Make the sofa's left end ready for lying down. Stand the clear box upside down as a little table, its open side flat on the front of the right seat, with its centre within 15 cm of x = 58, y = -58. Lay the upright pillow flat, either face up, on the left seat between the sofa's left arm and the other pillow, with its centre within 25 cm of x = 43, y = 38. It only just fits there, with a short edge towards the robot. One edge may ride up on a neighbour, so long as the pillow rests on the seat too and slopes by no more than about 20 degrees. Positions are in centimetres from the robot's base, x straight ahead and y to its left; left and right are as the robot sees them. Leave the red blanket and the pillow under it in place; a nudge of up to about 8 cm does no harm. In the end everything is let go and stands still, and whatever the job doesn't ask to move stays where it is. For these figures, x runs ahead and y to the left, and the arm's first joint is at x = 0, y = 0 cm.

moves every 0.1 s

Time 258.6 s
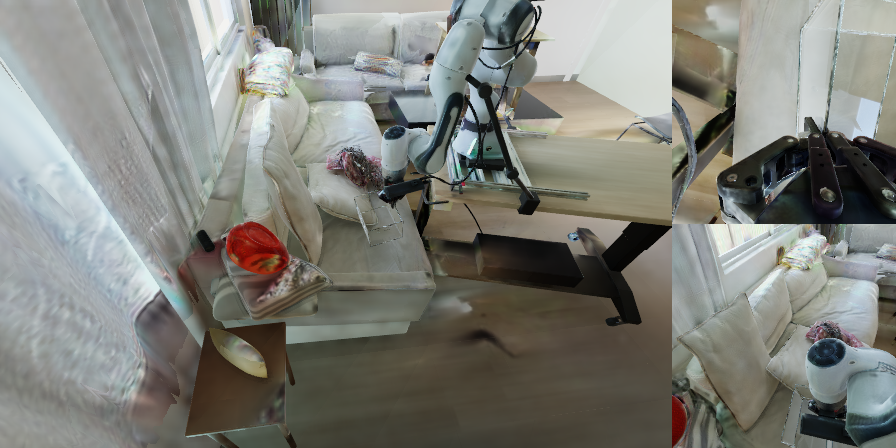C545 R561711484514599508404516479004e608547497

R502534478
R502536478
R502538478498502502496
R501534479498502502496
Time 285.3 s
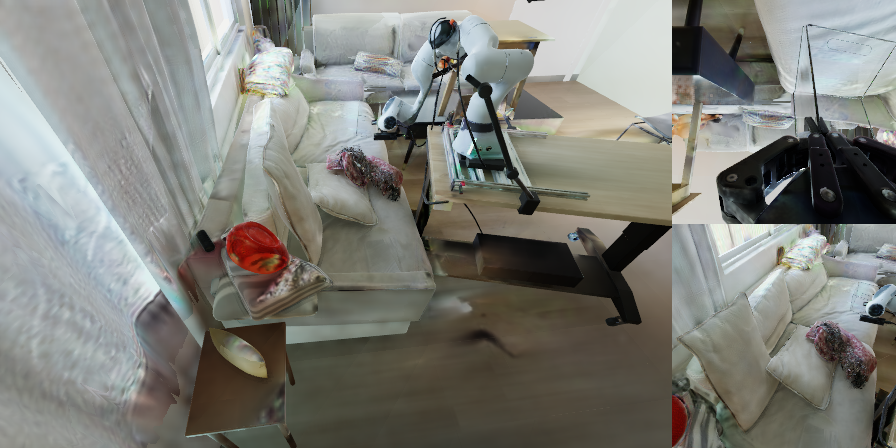C545 R570725704500545589400501499004e629594626

R487490529509496501496e482508495
R488487528509497501496
R487486527509497502496
R487486526508497503496
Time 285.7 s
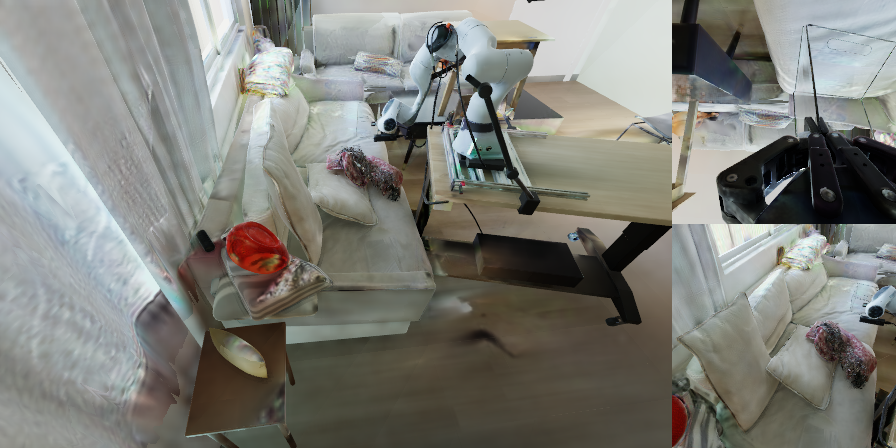C545 R570729706499544590400503497004e626597626

R488487526508497503496
R489485525508498503496
R489483523508498503496e487501496
R489481521508498503496e486498496
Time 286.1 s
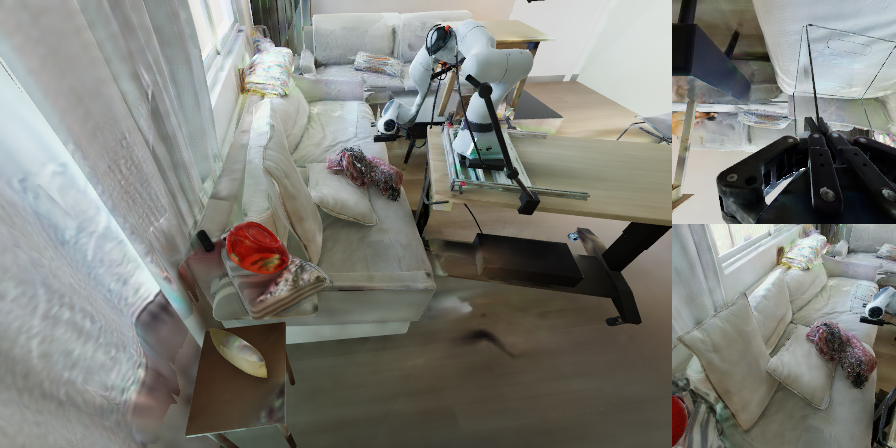C545 R570730708498544590400503497004e626599626

R488480520508498503496
R488479519508498503496
R489479519507499503496
R491480517507499502496
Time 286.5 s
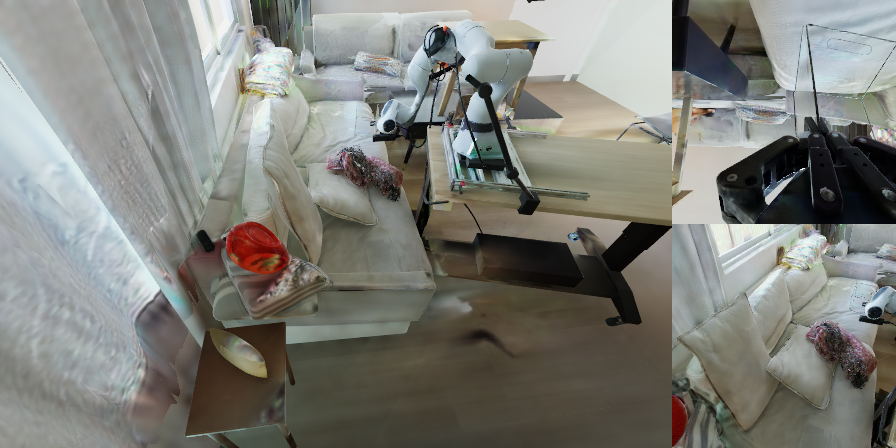C545 R568728710497541591400501496004e624599625

R494484511505499502496
R498489506503499501496
R502494501
R504497499
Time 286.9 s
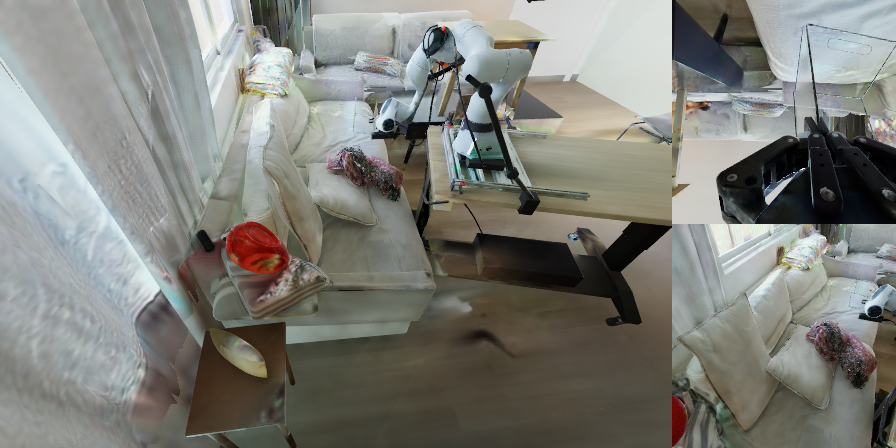C545 R566725713495538592400500495004e622598624

R504499497
R502500496
R501500496
R501499497
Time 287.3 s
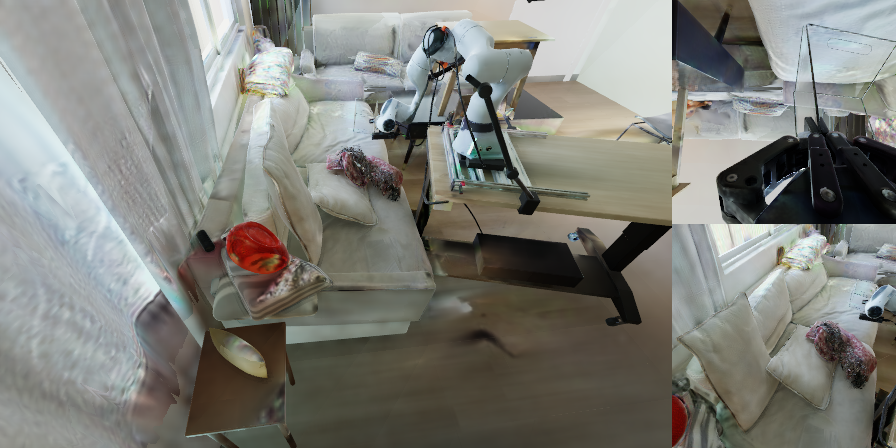C545 R567726713495538592400500495004e622598624

R501499498
R501498500
R501499500
hold
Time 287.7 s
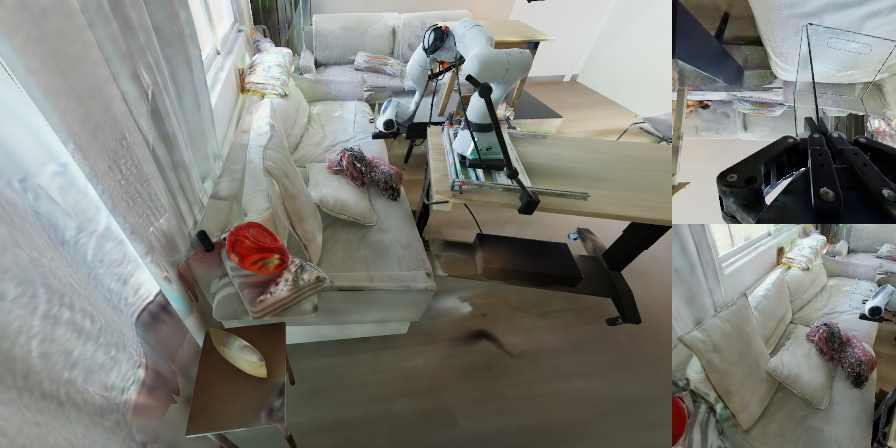C545 R567725713495538592400500495004e622597624

hold
hold
hold
hold
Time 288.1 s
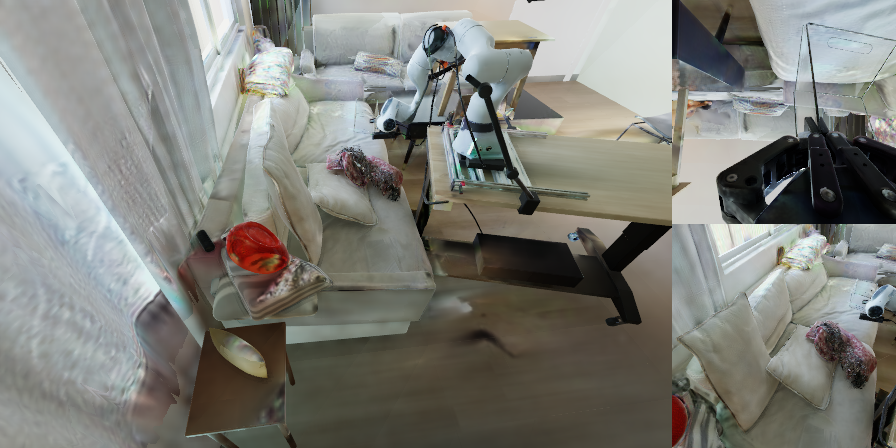C545 R567725713496538592400500495004e623597625

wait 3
R498503502
R499506503
R499507504
R499509506
R499512508
R499513509e493515497
R499516509e491518496
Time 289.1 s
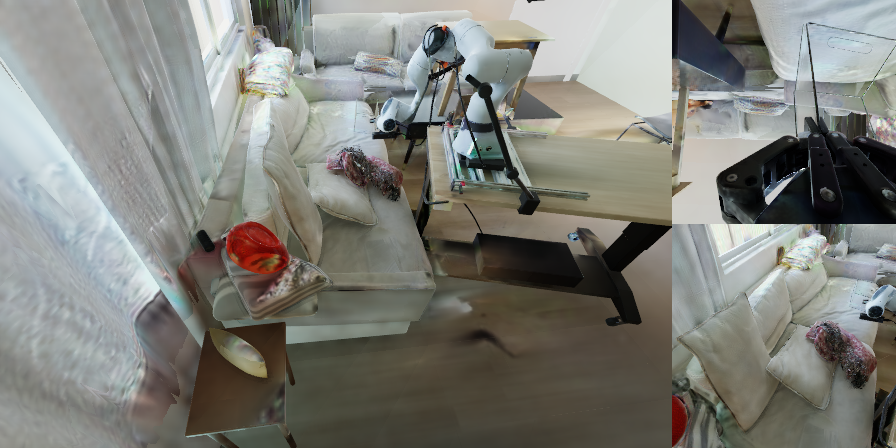C545 R568725713496538593400500495004e623598625

R498518510
R497517509
R495517509
R495517509
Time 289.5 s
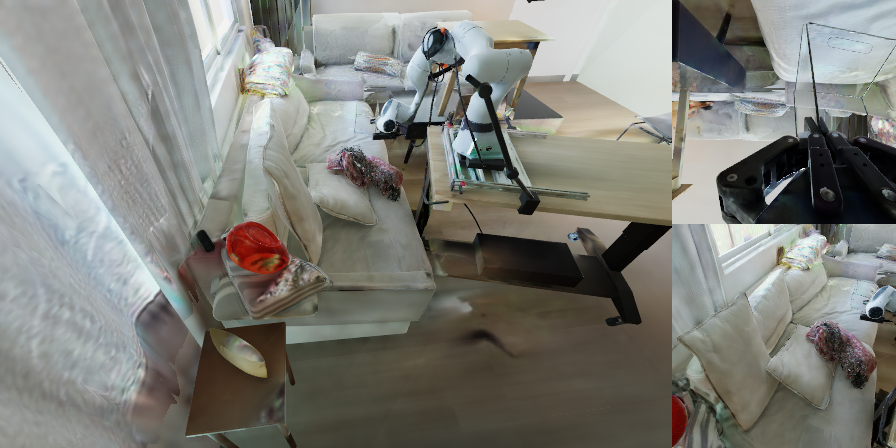C545 R568727715496538593400500496004e622600624

R495517509
R496518510
R496518510
R496517509e486520492
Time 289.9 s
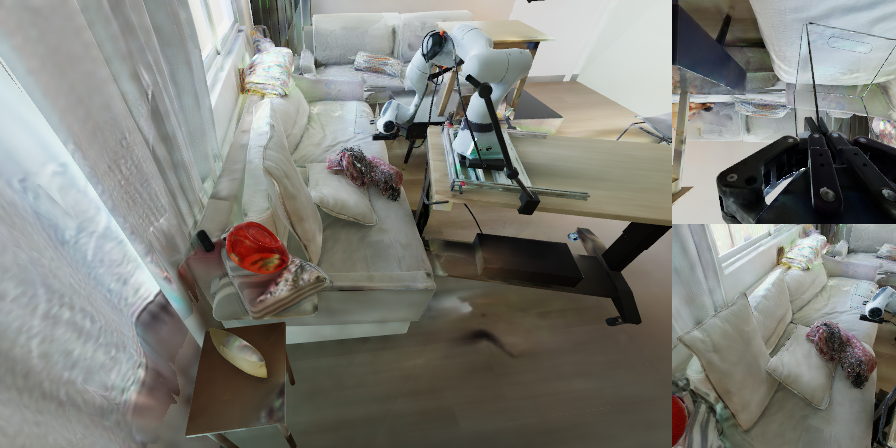C545 R568729716496538593400500496004e622603624

R496517509e485520492
R495517509
R495516509
R496517509
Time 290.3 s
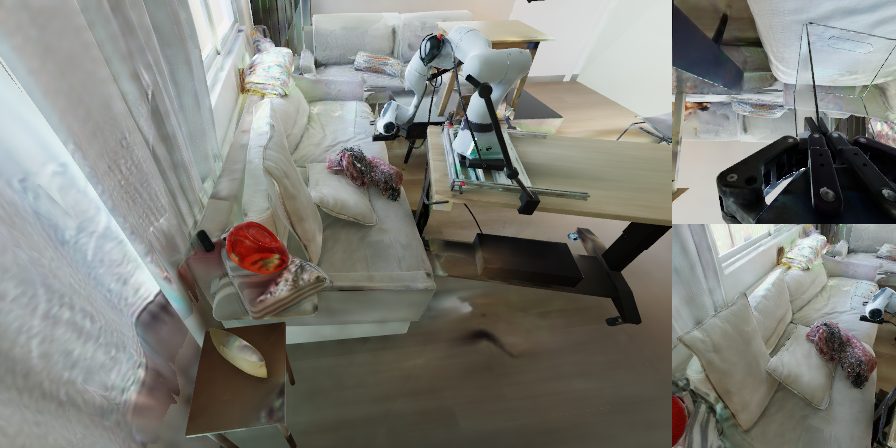C545 R568731718495537593400500494004e620605623

R497518509
R498518508
R498518508
R498519508
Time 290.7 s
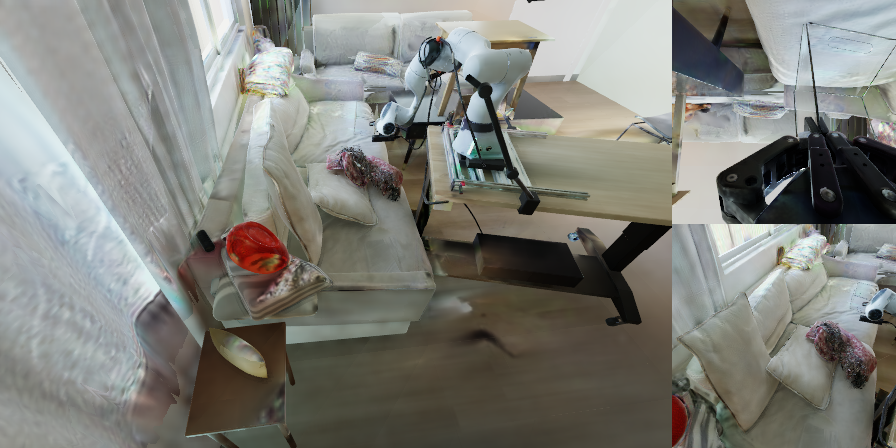C545 R568733720495537593400499495004e620608622

R498518508e487522490
R497517506e486520490
R497516504
R495515502
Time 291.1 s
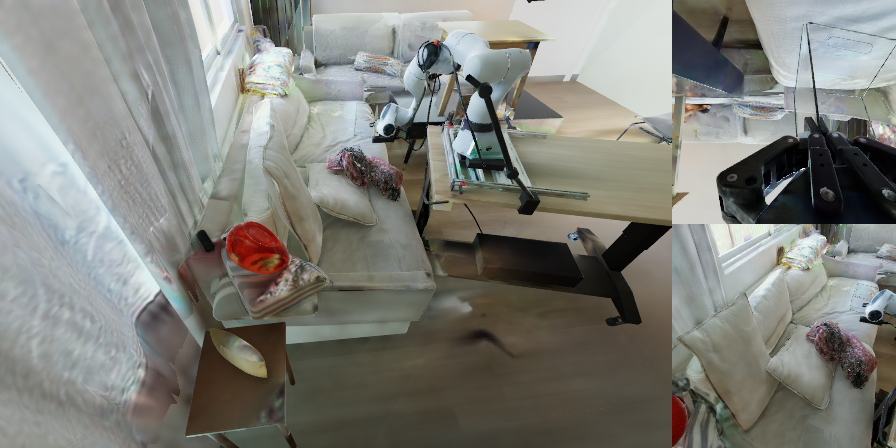C545 R568736721495537593400500495004e619611621

R496515501
R497515500
R498516500
R499516500
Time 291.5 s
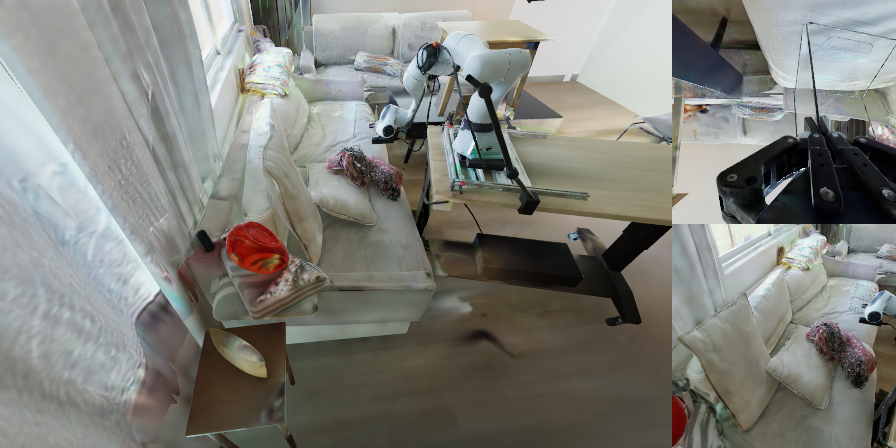C545 R568737720495537593400500494004e618612621

R499516500
R498515500
R498515500
R498515500
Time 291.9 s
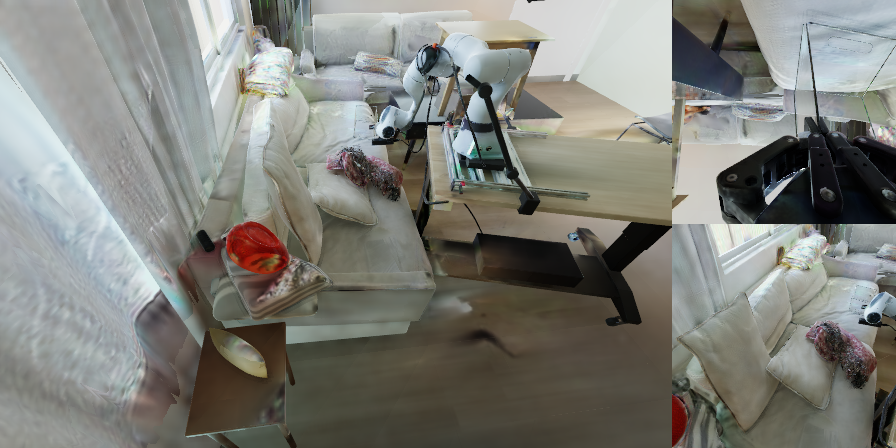C545 R568739719495538593400500495004e618614620

R498515500
R498515500
R498515500e489517490
R498515499e489517490
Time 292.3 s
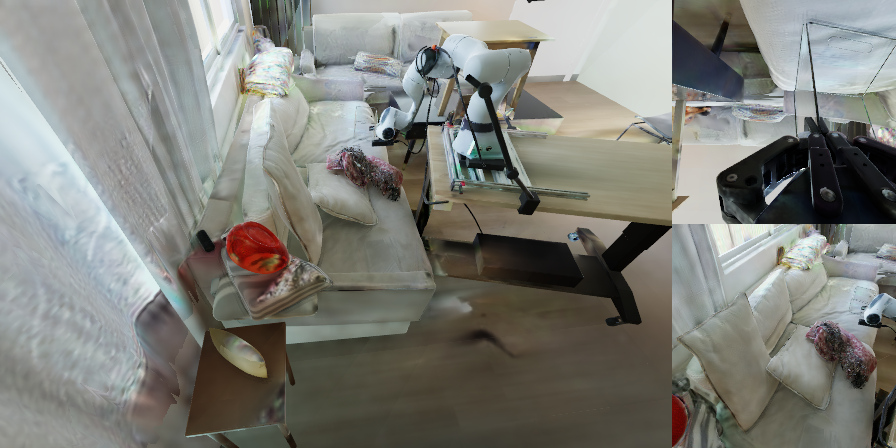C545 R568741719495538593400500495004e618615620

R497515499
R496515499
R497515499
R499516500
